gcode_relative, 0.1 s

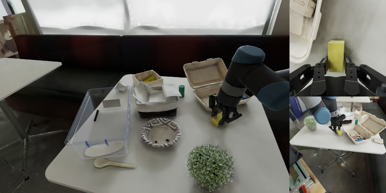R 417 -109 30, 19 -7 -98, -92 32 -21, 30. Camera 265 469 517, 57 -61 -55, -76 -64 -8

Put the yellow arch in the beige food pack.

G91 G1 X0.2 Y0.0 Z3.4 A0.0 B0.0 C0.0 S0.3
